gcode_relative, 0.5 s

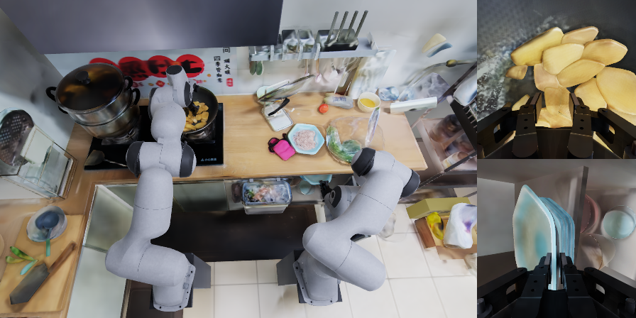R 465 -488 126, 80 3 -60, -59 -8 -80, 10. L 786 262 447, 8 -2 -100, -43 -90 -2, 35. Camera -85 6 1531, 47 0 -88, -3 -100 -2

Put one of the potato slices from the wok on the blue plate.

T1 G91 G1 X0.2 Y-0.9 Z0.2 A0.0 B0.0 C0.0 S0.0
T2 G91 G1 X-0.2 Y0.3 Z-0.9 A0.0 B0.0 C0.0 S35.5
